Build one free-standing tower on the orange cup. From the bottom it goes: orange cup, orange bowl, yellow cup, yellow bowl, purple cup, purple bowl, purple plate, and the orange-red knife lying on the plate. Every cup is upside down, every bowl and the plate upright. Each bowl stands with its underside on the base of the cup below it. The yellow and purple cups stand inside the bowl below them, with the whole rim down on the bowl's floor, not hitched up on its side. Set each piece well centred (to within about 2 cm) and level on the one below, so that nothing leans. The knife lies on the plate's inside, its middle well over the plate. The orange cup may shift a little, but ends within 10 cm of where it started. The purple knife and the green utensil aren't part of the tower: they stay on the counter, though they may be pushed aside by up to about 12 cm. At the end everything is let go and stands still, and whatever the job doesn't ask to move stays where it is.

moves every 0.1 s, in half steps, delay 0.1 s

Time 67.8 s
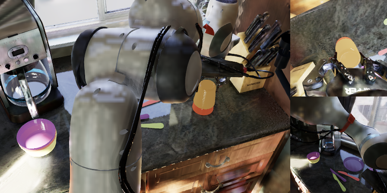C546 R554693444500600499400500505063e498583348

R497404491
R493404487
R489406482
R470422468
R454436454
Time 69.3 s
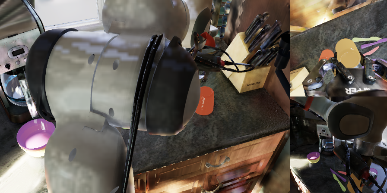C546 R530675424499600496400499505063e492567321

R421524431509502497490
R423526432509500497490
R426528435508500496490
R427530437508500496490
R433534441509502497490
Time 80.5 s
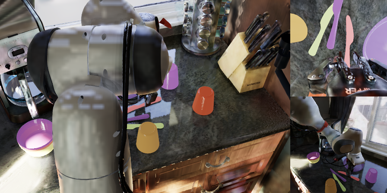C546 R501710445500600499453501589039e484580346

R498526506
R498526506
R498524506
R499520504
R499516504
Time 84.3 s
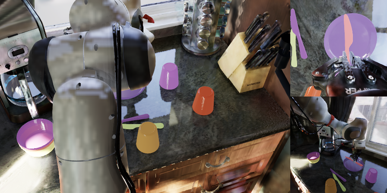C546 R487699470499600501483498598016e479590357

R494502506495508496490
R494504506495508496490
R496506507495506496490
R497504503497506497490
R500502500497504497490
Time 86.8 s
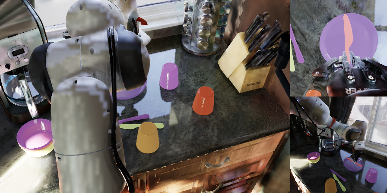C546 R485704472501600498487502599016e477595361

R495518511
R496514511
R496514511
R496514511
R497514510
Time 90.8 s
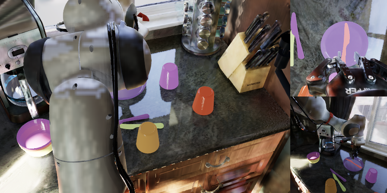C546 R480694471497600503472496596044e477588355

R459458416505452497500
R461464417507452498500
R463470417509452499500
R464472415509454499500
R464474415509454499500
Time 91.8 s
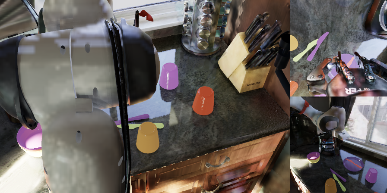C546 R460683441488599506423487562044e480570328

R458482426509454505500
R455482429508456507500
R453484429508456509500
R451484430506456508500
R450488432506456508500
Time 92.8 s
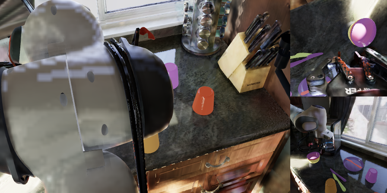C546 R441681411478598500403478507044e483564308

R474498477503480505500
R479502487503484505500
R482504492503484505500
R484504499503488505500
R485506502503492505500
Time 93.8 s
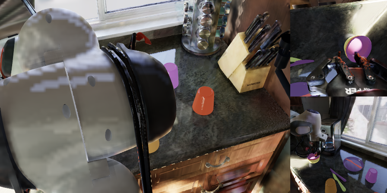C546 R436686400476597495404475488044e484564305

R490508518
R490510520
R489506522
R488504524
R490502524
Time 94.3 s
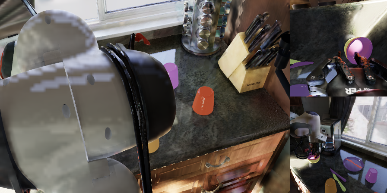C546 R436688399476597496404475488044e484564305

R490500526
R490500526
R490498526
R491498522
R492498518
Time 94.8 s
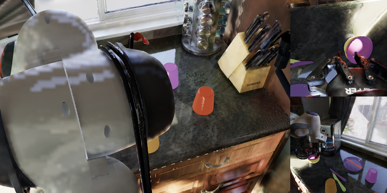C546 R435688400475597497404475488044e483564305

R496498513
R500500508
hold
hold
hold
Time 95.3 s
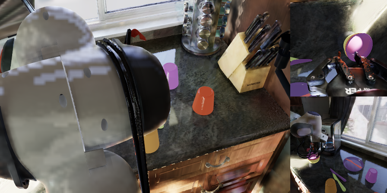C546 R434688403475597497404475488044e483564308

R501498496
R501498496
R501498496
R501498496
R501498496
R501498496
R501498496
R501498496
R501498496
R501498496
R501498496
R501498496
R495512494
R490526493
R489526495
R487534500
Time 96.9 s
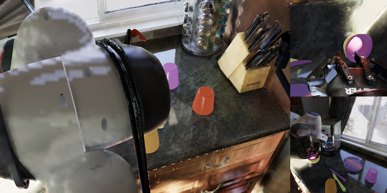C546 R434689402475597496404474488044e483564308

R487536507
R489534509
R491534510
R491534510
R491530510
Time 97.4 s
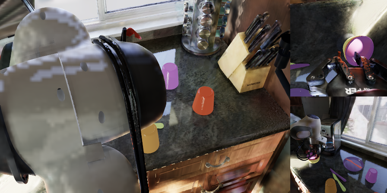C546 R432693401475597495404474489044e481564310

R491530510
R491528510
R491528510
R493528510
R493524510
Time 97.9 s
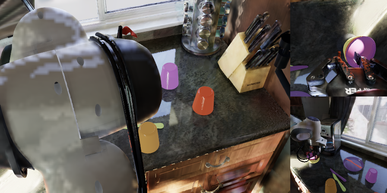C546 R431696401475597495404474489044e480565312

R493520510
R493516508
R493514508
R496512507
R498508506
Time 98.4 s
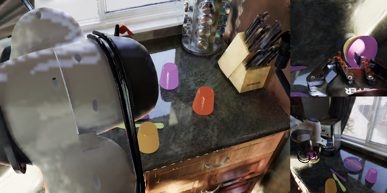C546 R431698401475597496404474488044e479565313

R501504504
hold
R501498503499500502460
R501498503499500502460
R501498503500500500460
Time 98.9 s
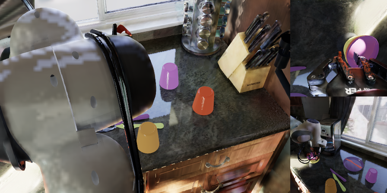C546 R430699402475597497404474488036e479565314

R499498502500500500468
R500498500500500500478
R500498500500500500488
hold
hold
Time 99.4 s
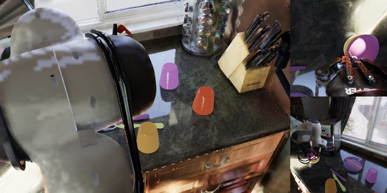C546 R431699402474597497404474488002e479565314

hold
R500476500
R500456500
R501432498
R502414492
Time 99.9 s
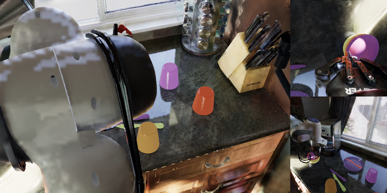C546 R430697403474596497404474488002e479565313

R524412491499492497498
R543418490499484496498
R569436492499470496498
R588450494499458496498
R601468498497452495498
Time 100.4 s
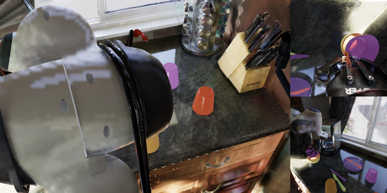C546 R434683403473596495406473479002e484564306

R605478499497448495498
R604494501497446495498
R602504503499446496498
R597520503497446495498
R595534505497446495498
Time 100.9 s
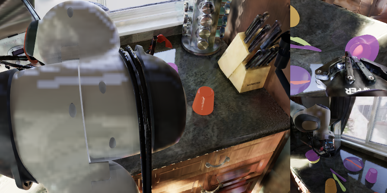C546 R452680404476596488418473450002e486564306

R588548507497446495498
R583556509495448494498
R571558508495452494498
R563556507495456494498
R550550507495466494498
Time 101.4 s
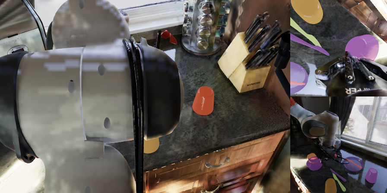C546 R465688405481596482437473427002e486565313

R542546507498474493498
R531530508500484494498
R525528508500490494498
R521526507502494494498
R519522506502496494498
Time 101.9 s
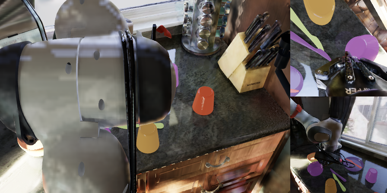C546 R470695405483596478447472420002e484566319

R517522505502498494498
R516522503
R516520503
R514520502
R513522500
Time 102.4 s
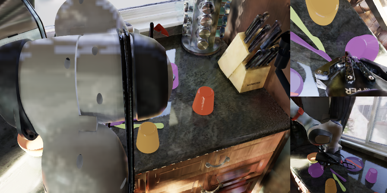C546 R470699406484596478447473420002e483567321

R513522500
R511520499
R509516499
R509512499
R507508498
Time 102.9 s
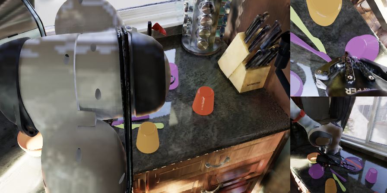C546 R471701406485596478447473419002e483568323

R507506498
R507504498
R507504498
R507504498
R505504497
hold
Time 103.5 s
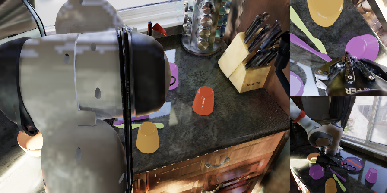C546 R472702406485597478447474419002e483568323

hold
hold
hold
hold
hold
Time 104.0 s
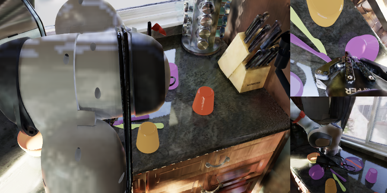C546 R472702406486597479447474419002e483568323

hold
R503498499500500500535
R503498499500500500535
R502496501500500500532
R500496500500500500523
R503478503500498500514
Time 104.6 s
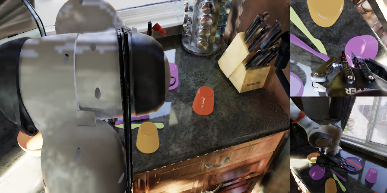C546 R472702406486597479447474419027e483568323

R506458508500498500505
R491438510498514499507
R475424507497530501507
R451428497496544501505
R432438489496550501500
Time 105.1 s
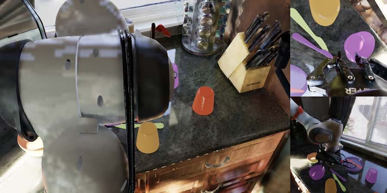C546 R471695408485597481441476423044e484567320

R415452484496552501500
R405466476495554503500
R400476473496556505500
R401482475498558506500
R406486479499556504500
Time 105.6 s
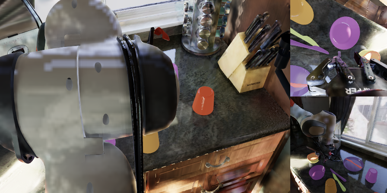C546 R457687407481597486420476445044e485565312

R410488478499554504500
R420492481499550504500
R426496483499546504500
R450498486499532504500
R456500488498528506500
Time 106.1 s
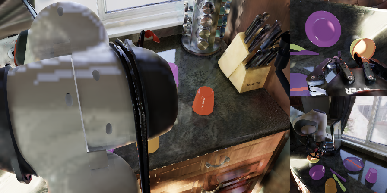C546 R443686404478597493408477469044e484564308

R459502489498528506500
R465502491498522506500
R466506489499520504500
R468508490499520504500
R469508490499518504500
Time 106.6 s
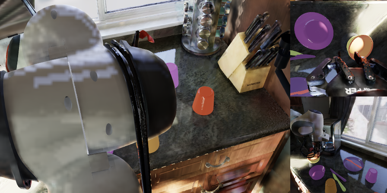C546 R438687404477597496405476480044e484564307

R471510491496516505500
R473512492496514505500
R477510493496510505500
R481514494497508503500
R480518496497508503500
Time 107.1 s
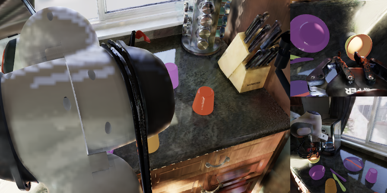C546 R436688403476597497404476485044e484564307

R482516497497508503500
R482514498497506503500
R484512499497506503500
R483510501497506503500
R484508499497506503500
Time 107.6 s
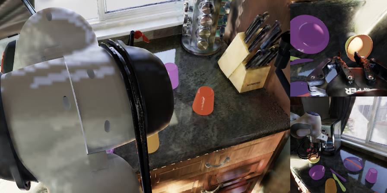C546 R436689402476597497404476486044e483564307

R484508499497506503500
R487508500
R493506502
R497502503
R501500504
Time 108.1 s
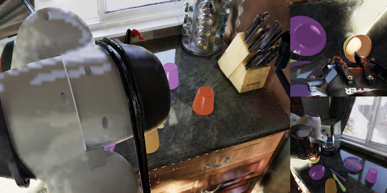C546 R433690402475597497404475488044e483564308

R501496504
R501496504
R501496503
hold
hold
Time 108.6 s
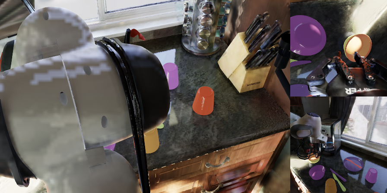C546 R433690402475597497404474489044e482564308

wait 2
R494514498
R490528499
R489528501
R489534503
R490532505
R490526505
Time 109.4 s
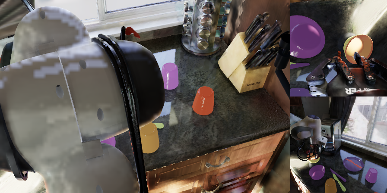C546 R432694402475597496404475490044e481565311

R490524505
R490520505
R491516503
R491516503
R491518503
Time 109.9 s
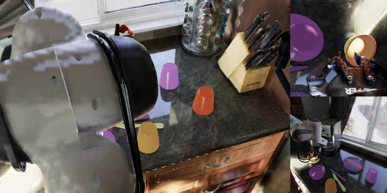C546 R431698402475597496404475490044e479565314

R492518504
R492518504
R493514502
R495508503
R495504503
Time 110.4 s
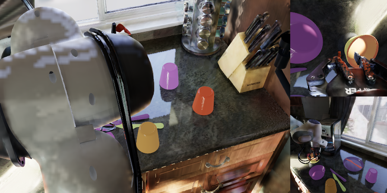C546 R431700402475597496404475490044e478566315

R495502503
R495502503
R495502503
R497502501
hold
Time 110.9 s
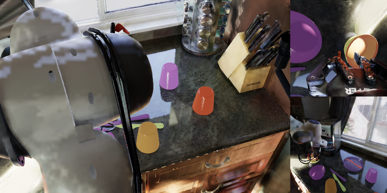C546 R430700402475597496404474489044e478566316

R502502501502498501460
R504502499500500500460
R504502499500500500460
R503500499500500500468
R501500498500500500478
